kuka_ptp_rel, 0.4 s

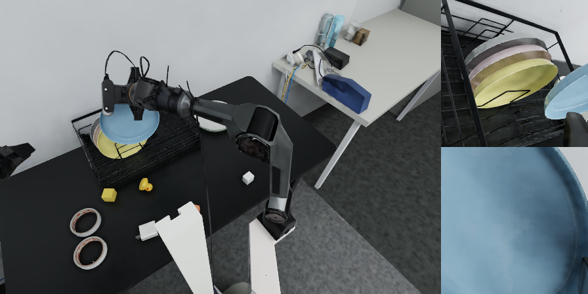R joints 35 101 -98 -41 48 -16, 473 -108 320, 82 -2 -58, 53 -40 75, 1. L joints 11 91 -76 -71 59 39, 425 190 324, 58 -72 -39, -33 -64 69, 23. Camera -146 18 802, 50 -36 -79, -59 -81 0

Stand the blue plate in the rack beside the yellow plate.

R: PTP_REL {A1 1.87, A2 2.45, A3 -0.63, A4 -3.89, A5 -2.45, A6 -1.41}
R: GRIP(0.0)
L: GRIP(24.5)
